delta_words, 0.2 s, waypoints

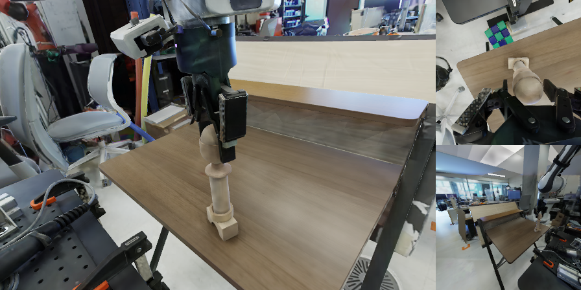R -17 166 317, 0 100 0, -45 0 89, 65. Camera 326, -4 45 89, 100 9 0

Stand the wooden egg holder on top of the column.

R left 1 up 19 tipaway 0 open 23
